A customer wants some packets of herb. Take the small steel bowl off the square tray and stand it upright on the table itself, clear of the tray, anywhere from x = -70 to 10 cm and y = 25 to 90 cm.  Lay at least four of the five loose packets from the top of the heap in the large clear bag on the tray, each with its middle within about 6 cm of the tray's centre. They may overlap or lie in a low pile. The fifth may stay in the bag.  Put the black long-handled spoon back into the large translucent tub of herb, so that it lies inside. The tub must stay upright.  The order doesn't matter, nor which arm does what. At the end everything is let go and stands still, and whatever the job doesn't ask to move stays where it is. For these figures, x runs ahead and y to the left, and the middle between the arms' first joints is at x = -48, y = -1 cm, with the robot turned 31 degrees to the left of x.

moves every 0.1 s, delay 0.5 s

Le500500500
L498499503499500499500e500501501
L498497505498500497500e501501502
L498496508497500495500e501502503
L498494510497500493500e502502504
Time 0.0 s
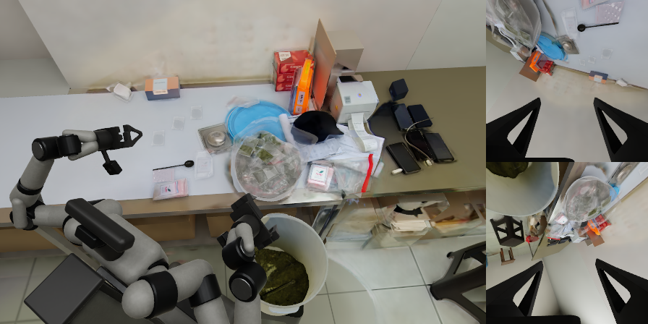C554 R515690342544560567442463572089e496721247 L409690412544560567411542521089e329721357

L499492513496500491500e502503506
L497490515495500490500e503503507
L496489518495500489500e503504508
L496488520495500487500e504504509
L497488522494500486500e505504510
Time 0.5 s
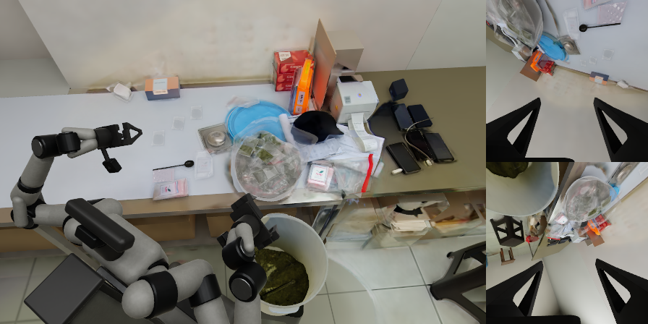C554 R515690342544560567442463572089e496721247 L409689414547560565413546521089e329721358

L496487524493500486500e505504512
L497487526492500485500e506503513
L497487528492500484500e507504514
L498489529491500484500e507504514
L499490531491500484500e508503515
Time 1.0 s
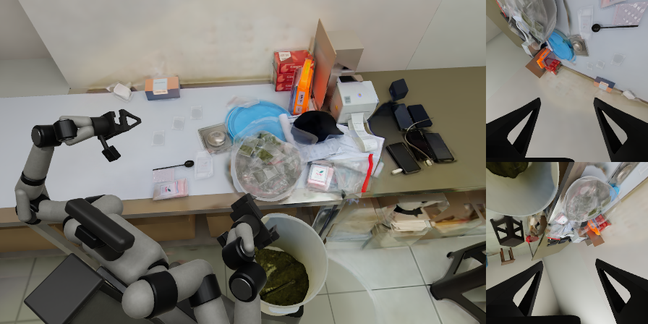C554 R515690342544560567442463572089e496721247 L409684423559556558423562517089e331722363

L501491532491500483500e509502516
L502493534490501483500e510502517
L504494535489501484500e511500518
L507496535488501485500e512499519
L512498534488501485500e513499519
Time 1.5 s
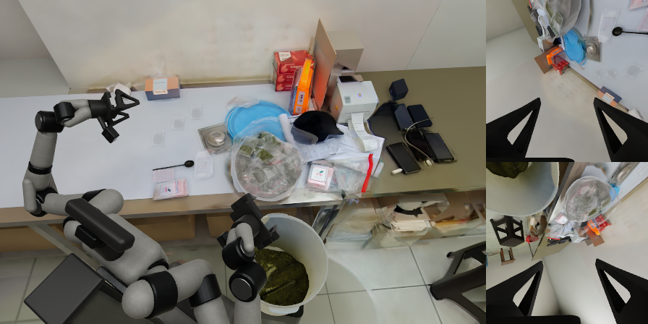C554 R515690342544560567442463572089e496721247 L409679436572549549441581507089e334723371

L515502535488501486500e514498519
L519505534488501487500e514497519
L522507533488501488500e515495519
L527509530487501490500e516494519
L531512528487501491500e517492518
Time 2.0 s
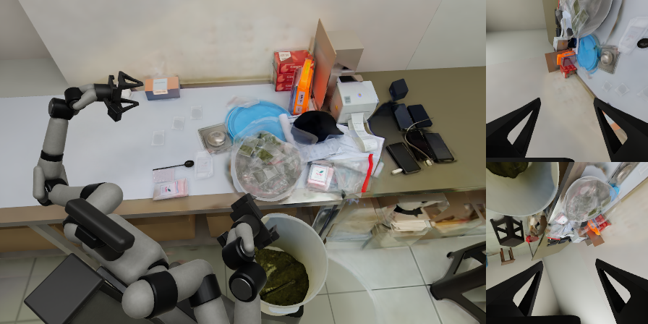C554 R515690342544560567442463572089e496721247 L414678453585538537463592490089e340722380

L535514524488502493500e517491518
L537518521488502495500e517489517
L540521517488501497500e518488516
L542523513488501498500e518488515
L543525508489501500500e518487514
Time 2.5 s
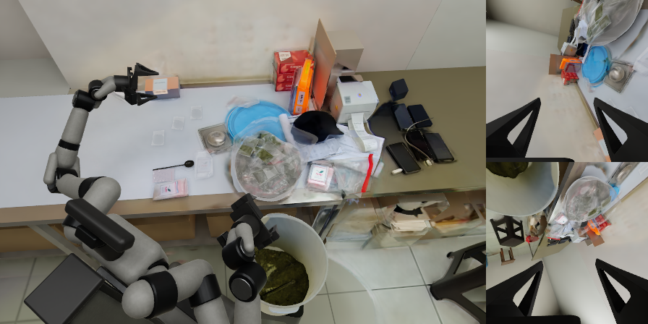C554 R515690342544560567442463572089e496721247 L427684468591530527479593469089e347719389

L542528505490501502500e518485513
L542530501492501504500e518484511
L539532498493501505500e518483510
L537534495494501507500e517483509
L532535493495500508500e517482507
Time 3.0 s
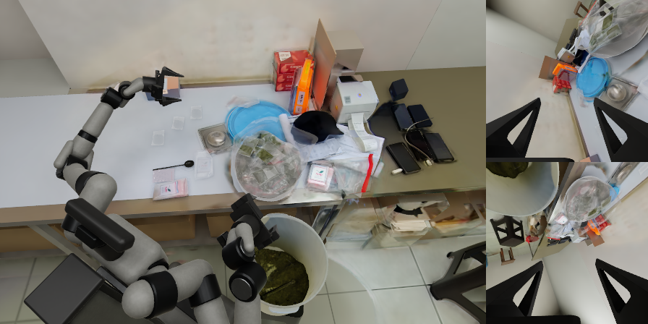C554 R515690342544560567442463572089e496721247 L447697475593533517480584450089e355712397

L528535491496500509500e516482506
L522536491498500510500e515482505
L517537492500499512500e515482503
L512537492501499512500e514482502
L507534492502500512500e513482501
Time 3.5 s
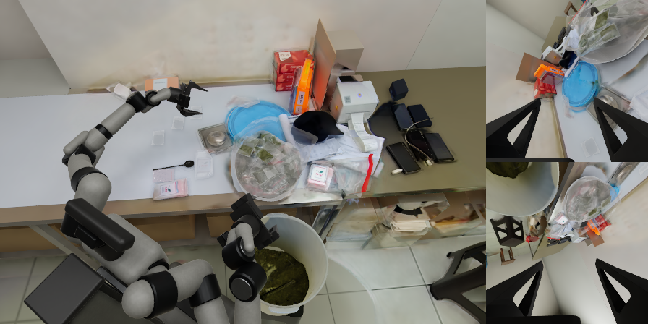C554 R515690342544560567442463572089e496721247 L465716473589545511470574440089e363704401

L500533495503499512500e512482500
L495531497504499512500e511482499
L492528499505499512500e510484499
L488525502505499512500e510485498
L486522503506499512500e509485498
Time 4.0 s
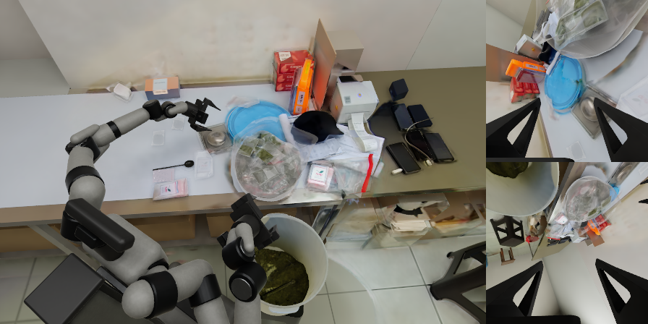C554 R515690342544560567442463572089e496721247 L472736468577563510455564438089e369695402

L483520505507499512500e508486497
L483516505507499510500e507487497
L482513506506499509500e506488497
L482511507506499509500e506490497
L483509508506500508500e505492498
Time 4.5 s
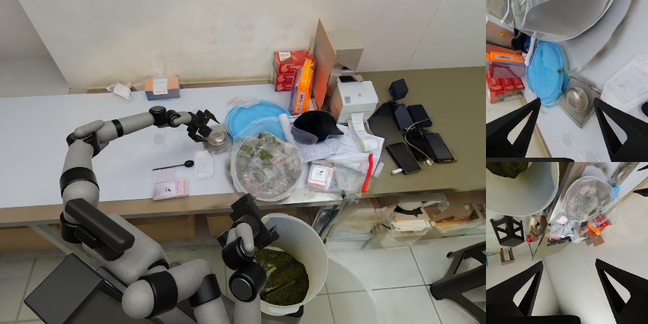C554 R515690342544560567442463572089e496721247 L466752468561578516443557441089e373687402

L486507507505500507500e505493498
L488506506504500506500e504494498
L491504505504500505500e504495499
L493503504503500503500e503497499
L496503502e502498499
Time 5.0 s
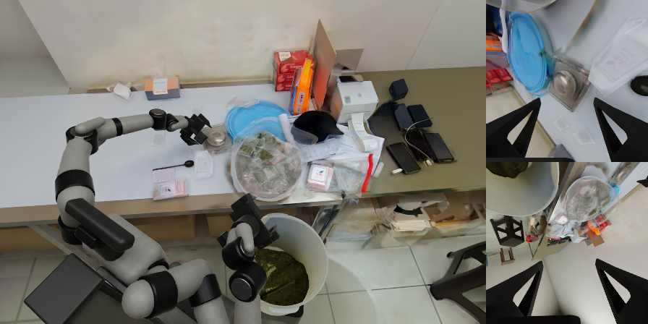C554 R515690342544560567442463572089e496721247 L455759471546585526434552446089e375681400

L499503500e502500500
L502503499
L503503498
L502503498
L502502499
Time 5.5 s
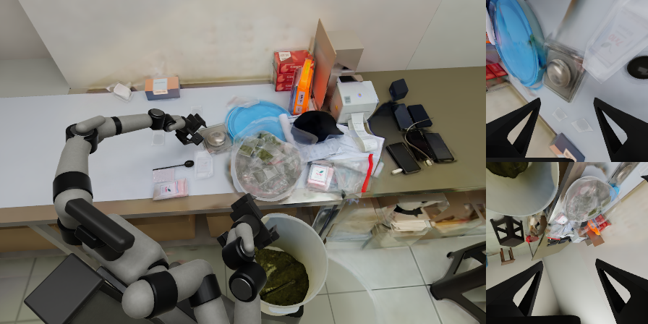C554 R515690342544560567442463572089e496721247 L450760473541586530431551448089e376679399

L501502499
hold
hold
hold
L505513502500500500460
L510525505500500500460
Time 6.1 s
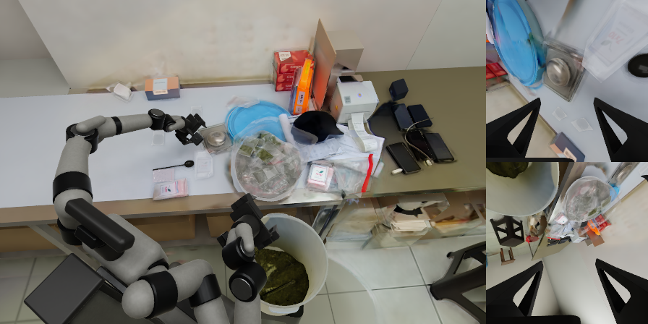C554 R515690342544560567442463572089e496721247 L451760473541586530431551448089e377679399

L515536504499501501460
L518537502499501500465
L515524501500501499481
L512518500500501499494
L510515503
L510514505
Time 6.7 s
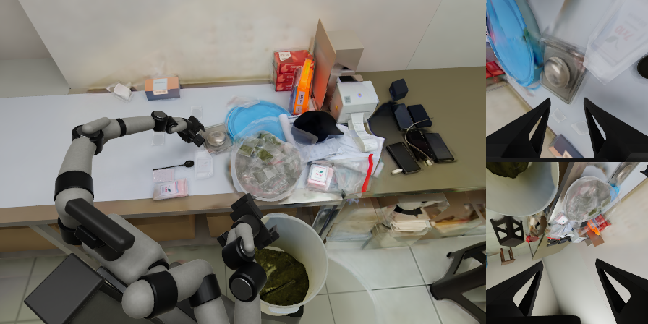C554 R515690342544560567442463572089e496721247 L452768476539587531431550448040e381683401

L510516502
L508513501
L506509501
L505504500499501500481
L503501500499500500481
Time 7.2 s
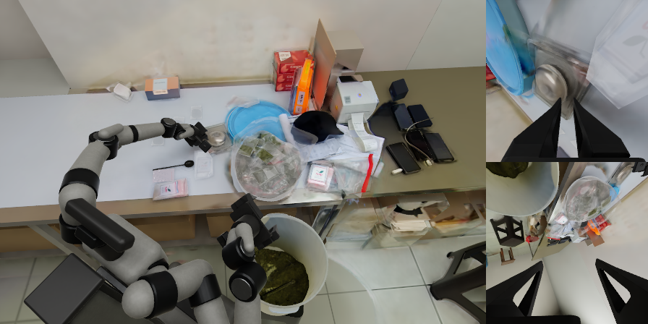C554 R515690342544560567442463572089e496721247 L457778478540586532431551448019e388692403

L502499499499500500492
L500501499500500500494
L500501499500500500494
L500501499499500500494
L497490497
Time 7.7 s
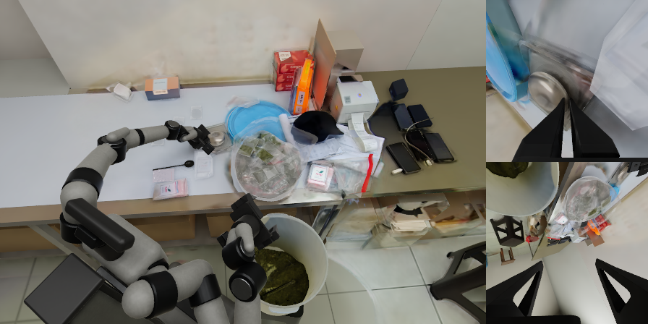C554 R515690342544560567442463572089e496721247 L460781479540586531431551449007e392696403

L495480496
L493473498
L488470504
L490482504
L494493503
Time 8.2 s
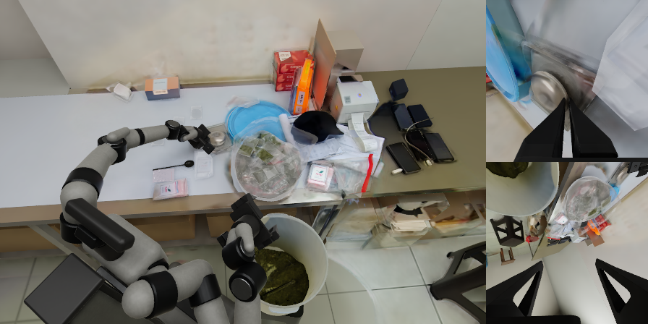C554 R515690342544560567442463572089e496721247 L461781478541586530431551449007e391694403

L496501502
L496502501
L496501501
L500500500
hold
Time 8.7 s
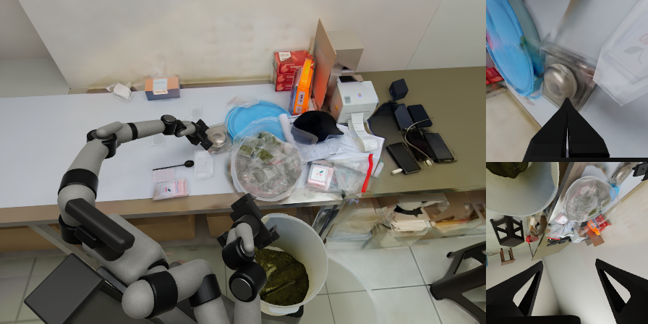C554 R515690342544560567442463572089e496721247 L459771477542586530431552449000e387688402

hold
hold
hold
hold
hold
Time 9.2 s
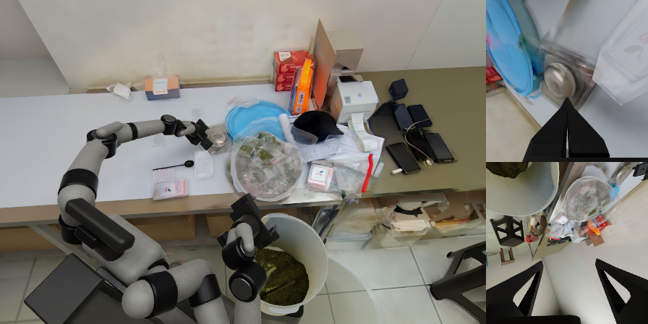C554 R515690342544560567442463572089e496721247 L459771477541586530431551448000e387689402

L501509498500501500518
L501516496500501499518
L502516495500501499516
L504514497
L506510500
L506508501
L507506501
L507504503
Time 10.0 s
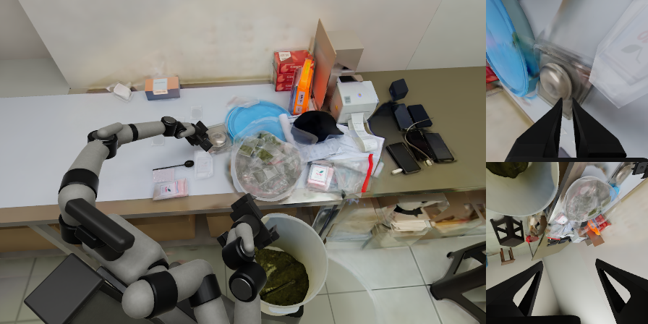C554 R515690342544560567442463572089e496721247 L458776475540587529431550448017e387690402

L508504503
L508503501
L508504500
L508504501
L506503501501501499483
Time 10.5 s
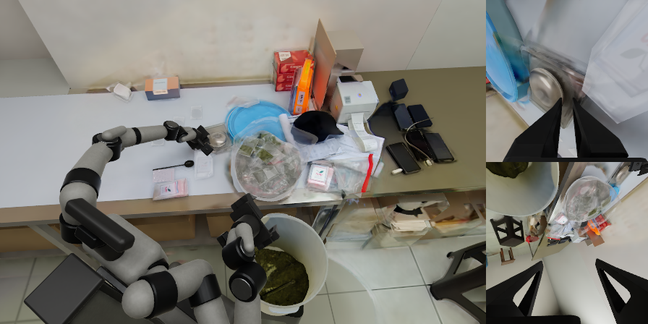C554 R515690342544560567442463572089e496721247 L459781476539587530430549448018e389694403

L505500500501501499483
L503500499500501499491
L502503498500501499494
L502503498500501499494
L502503498500501499494
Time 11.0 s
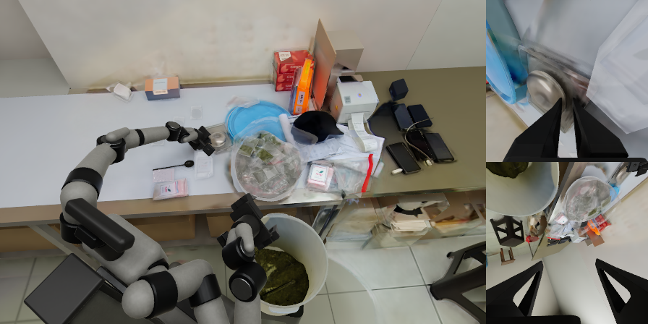C554 R515690342544560567442463572089e496721247 L460782477540587530431550448010e392696403

L501504497
L501503498
L500503498
L500502498
L501502498
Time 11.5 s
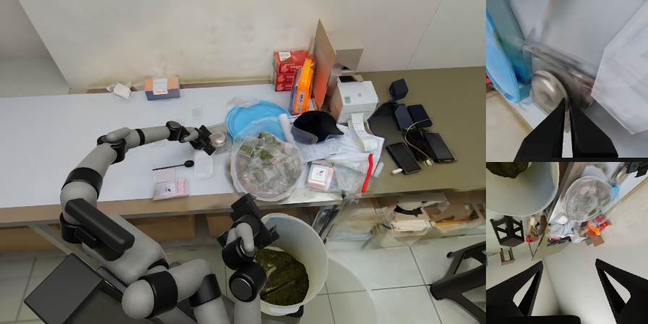C554 R515690342544560567442463572089e496721247 L461781478541586531431551449007e392696403

L500502499
L500502499
L500502498
L500502499
hold
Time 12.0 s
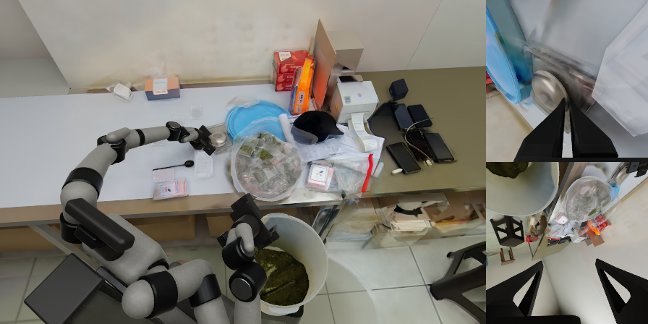C554 R515690342544560567442463572089e496721247 L461782478542585531431552449007e391695403

L500502499
L500502499
L500502498
L499496498
L497492498
L495484498
L491478501
L489473505
L490470508502497501495
L494475510502498500495
L497482510503498500496
L497488509
L497490508
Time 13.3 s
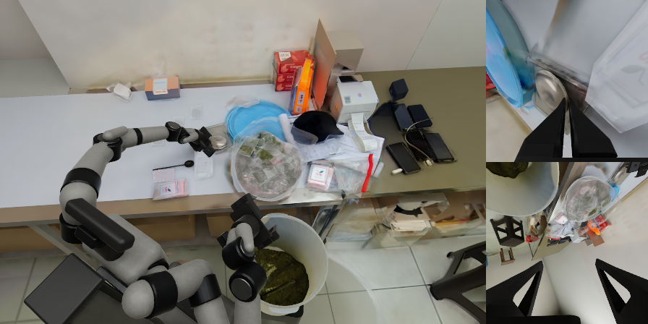C554 R515690342544560567442463572089e496721247 L461779473542586528430550450006e389693403

L497489508
L497489508
L498491507
L500494504
L500498502
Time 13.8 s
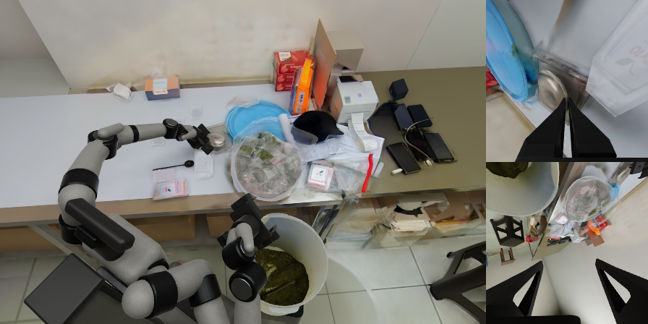C554 R515690342544560567442463572089e496721247 L460775473541587528430550449006e387689402

L500498501
L500498501
hold
hold
hold
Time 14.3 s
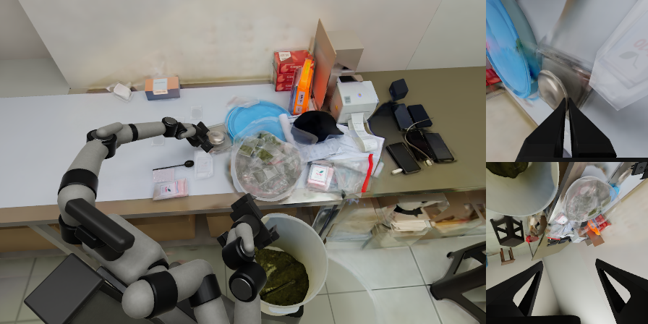C554 R515690342544560567442463572089e496721247 L460773475541586530431551449006e386689402

hold
L488500499
L476500498
L463500500
L461499501
L466498500
L468499498
L466499497
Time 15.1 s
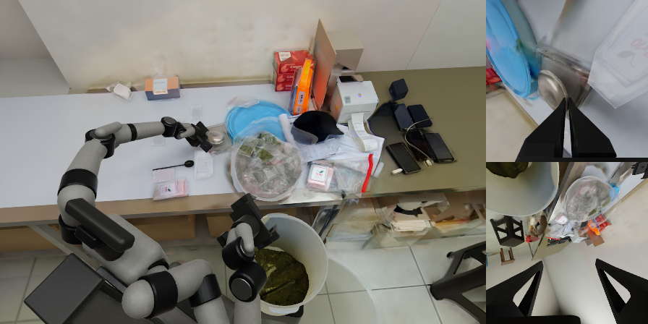C554 R515690342544560567442463572089e496721247 L456773474540586530430550449006e384687402

L465499498
L464500499
L465501498
L474506497
L481509497
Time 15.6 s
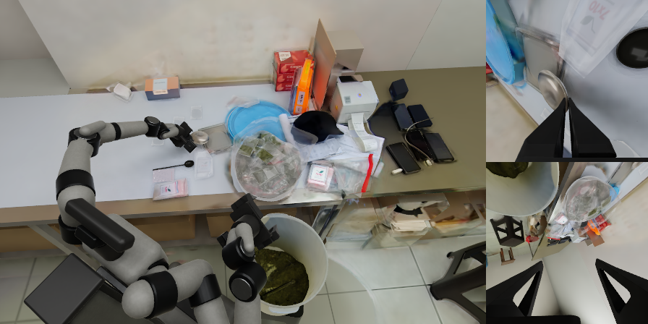C554 R515690342544560567442463572089e496721247 L438773474540586531430550449005e373684399

L490514496
L493518495
L494519496
L498518495
L500515495
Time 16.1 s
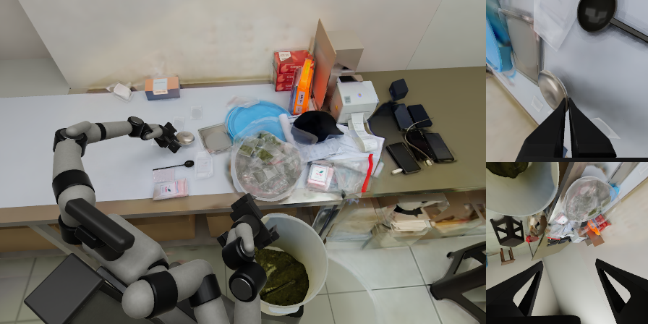C554 R515690342544560567442463572089e496721247 L423773474540586532431551448005e367682397

L501513495
L501510495499502500516
L501510495498502500516
L502508495498502500513
L504503497
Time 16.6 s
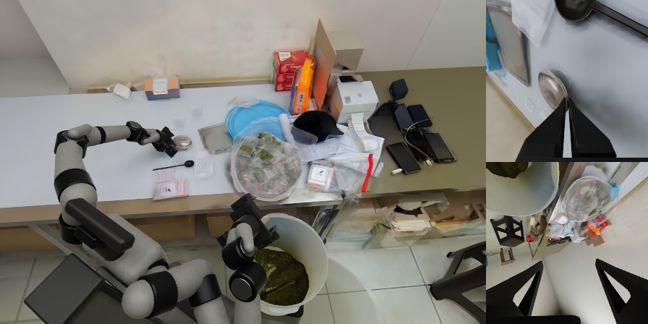C554 R515690342544560567442463572089e496721247 L420780473540586532432551448005e366685398

L505501498
L504501498
L503501499
L498487496
L495474493
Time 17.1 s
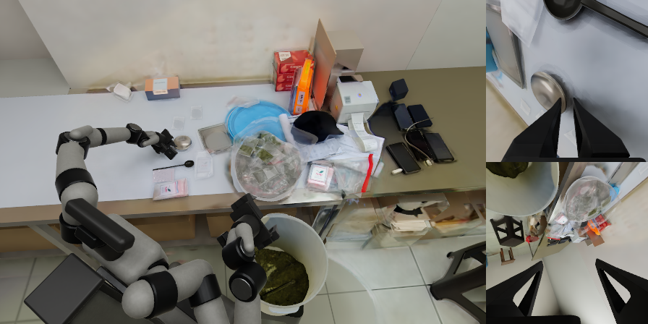C554 R515690342544560567442463572089e496721247 L419782473540586531431551448019e366686398

L504461491499497502536
L512456493498493504536
L528454489496493505524
L536454487496494505505
L537455486496493505500
